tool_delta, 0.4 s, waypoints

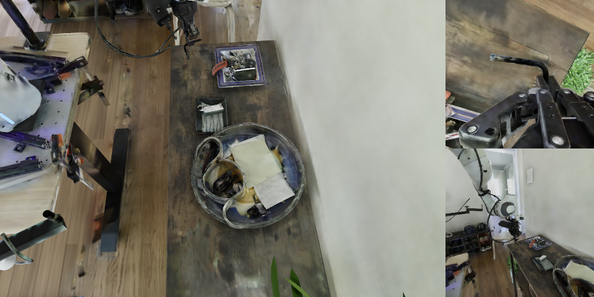R -105 652 712, 2 100 0, -44 1 90, 7. Camera 700, 0 89 45, 100 0 0

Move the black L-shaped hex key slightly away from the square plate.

R513506491499502502493
